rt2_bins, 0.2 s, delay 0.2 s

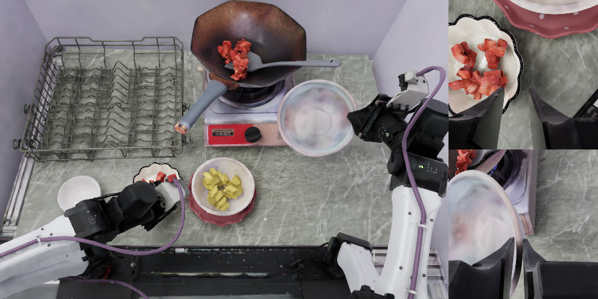R 279 -306 301, 91 22 -36, 11 -94 -31, 9. L 137 150 79, 53 -48 -70, -79 -57 -20, 29. Camera -179 23 956, 48 -4 -87, -1 -100 4

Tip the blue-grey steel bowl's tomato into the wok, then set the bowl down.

0 122 126 114 132 135 126 255 128 128 128 128 128 128 173
